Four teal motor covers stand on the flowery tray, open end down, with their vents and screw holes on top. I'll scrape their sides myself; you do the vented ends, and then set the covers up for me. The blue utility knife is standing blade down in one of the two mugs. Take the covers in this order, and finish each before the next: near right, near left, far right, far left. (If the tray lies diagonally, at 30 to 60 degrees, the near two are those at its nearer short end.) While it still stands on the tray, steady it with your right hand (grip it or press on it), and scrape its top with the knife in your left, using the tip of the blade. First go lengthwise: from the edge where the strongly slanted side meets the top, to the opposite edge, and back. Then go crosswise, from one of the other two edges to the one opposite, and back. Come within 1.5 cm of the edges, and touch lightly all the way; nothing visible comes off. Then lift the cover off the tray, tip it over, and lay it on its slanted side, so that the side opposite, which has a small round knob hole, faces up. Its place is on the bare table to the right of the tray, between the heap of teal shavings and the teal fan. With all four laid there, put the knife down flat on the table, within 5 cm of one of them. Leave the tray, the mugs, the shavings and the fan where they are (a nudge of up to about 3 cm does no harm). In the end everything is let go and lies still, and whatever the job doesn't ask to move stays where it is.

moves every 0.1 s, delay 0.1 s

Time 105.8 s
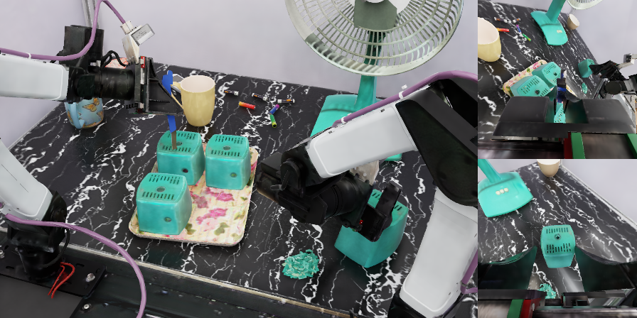C537 R560650423573539556561500421086 L476633465590528534544448426011

R497497502474504516500
R495501500472503518500
R494506498471500520500
R492507498472499521500
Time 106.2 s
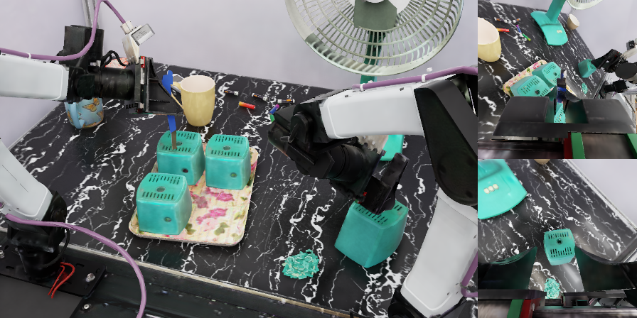C537 R562647425570556544557494418086 L476633465590528534544448426011

R491510498472497523500
R489512498472496524500
R489513498473495525500
R488512499475495526500
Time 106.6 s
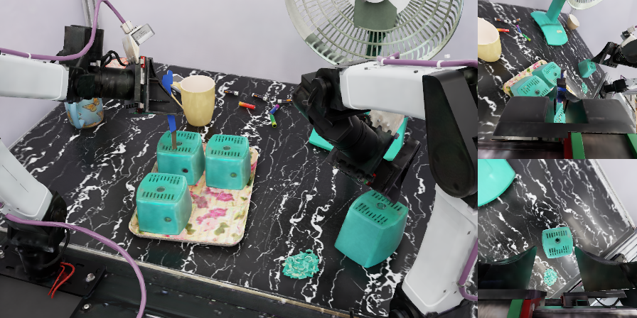C537 R564648426557578526557485420086 L476633465590528534544449426011

R487512500476494527500
R487511501478494528500
R488510502479493529500
R489510503480494530500
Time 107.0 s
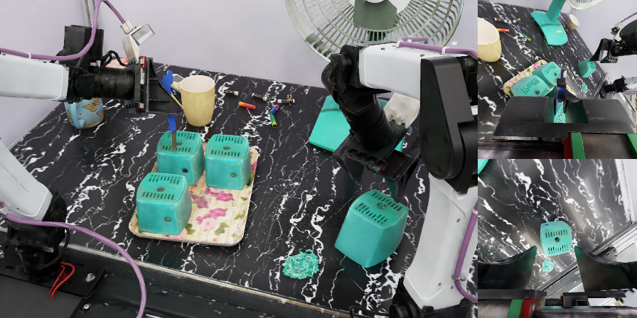C537 R566650427540591510562481424086 L476633465590528534544449426011

R490509504481494531500
R490509505482494531500
R492508505483495532500
R493507505484496532500
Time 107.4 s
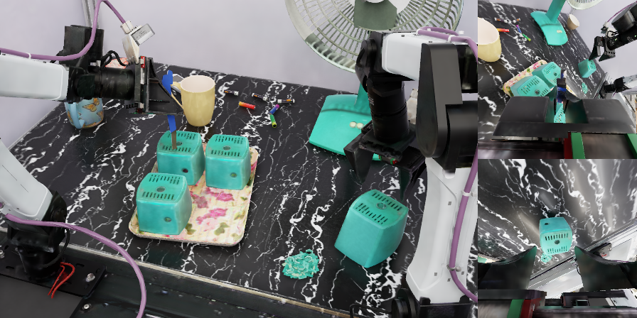C537 R568652429522598496566483427086 L476633465590528534544449426011

R496506506485498533500
R498506506486499533500
R493503503490499527500
R492502502492499524500
